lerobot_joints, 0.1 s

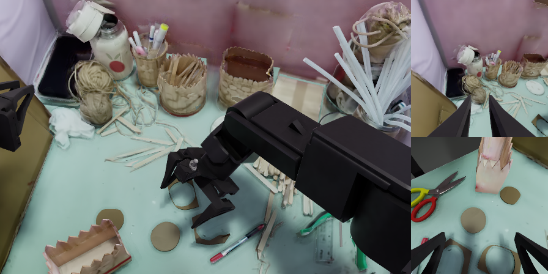R joints -61 7 88 -54 14 70 -43, 377 45 73, -56 55 -63, 68 73 4, 90. L joints 8 -12 20 117 28 -20 -62, 440 293 272, 92 -17 -35, -18 -98 0, 22. Camera 105 -44 812, 49 8 -87, 17 -99 0
{"right_j1.pos": -61.4, "right_j2.pos": 7.4, "right_j3.pos": 87.7, "right_j4.pos": -54.0, "right_j5.pos": 14.4, "right_j6.pos": 70.2, "right_j7.pos": -43.4, "right_grip.pos": 90, "left_j1.pos": 7.6, "left_j2.pos": -11.8, "left_j3.pos": 20.4, "left_j4.pos": 117.4, "left_j5.pos": 27.7, "left_j6.pos": -20.4, "left_j7.pos": -62.1, "left_grip.pos": 22}

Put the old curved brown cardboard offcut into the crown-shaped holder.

{"right_j1.pos": -63.8, "right_j2.pos": 7.1, "right_j3.pos": 98.1, "right_j4.pos": -43.7, "right_j5.pos": 23.3, "right_j6.pos": 63.2, "right_j7.pos": -61.2, "right_grip.pos": 90, "left_j1.pos": 7.6, "left_j2.pos": -11.8, "left_j3.pos": 20.4, "left_j4.pos": 117.4, "left_j5.pos": 27.7, "left_j6.pos": -20.4, "left_j7.pos": -62.1, "left_grip.pos": 24}
